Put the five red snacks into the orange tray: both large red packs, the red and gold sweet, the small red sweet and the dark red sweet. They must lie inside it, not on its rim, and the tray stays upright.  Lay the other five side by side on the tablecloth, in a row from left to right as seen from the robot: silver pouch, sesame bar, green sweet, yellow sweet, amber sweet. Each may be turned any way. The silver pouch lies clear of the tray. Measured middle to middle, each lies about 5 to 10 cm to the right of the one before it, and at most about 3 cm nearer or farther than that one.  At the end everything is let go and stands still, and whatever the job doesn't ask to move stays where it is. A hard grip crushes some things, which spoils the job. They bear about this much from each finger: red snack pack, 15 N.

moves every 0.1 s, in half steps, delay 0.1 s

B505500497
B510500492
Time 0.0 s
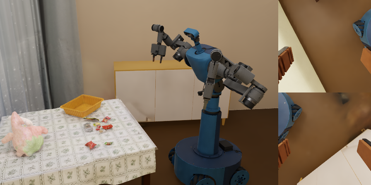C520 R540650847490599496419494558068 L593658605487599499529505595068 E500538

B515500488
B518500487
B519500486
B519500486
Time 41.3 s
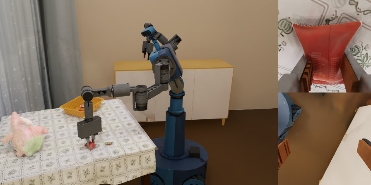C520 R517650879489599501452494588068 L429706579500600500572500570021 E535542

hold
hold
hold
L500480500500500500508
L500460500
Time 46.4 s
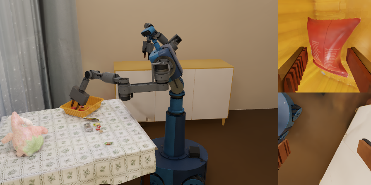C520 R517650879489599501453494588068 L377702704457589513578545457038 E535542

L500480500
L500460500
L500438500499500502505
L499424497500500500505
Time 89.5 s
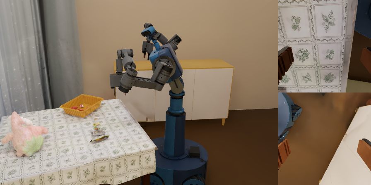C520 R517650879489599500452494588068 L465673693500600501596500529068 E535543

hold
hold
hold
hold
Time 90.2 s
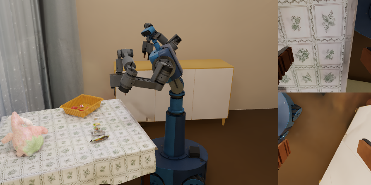C520 R517650879489599500452494588068 L465673693500600501596500529068 E535543

done
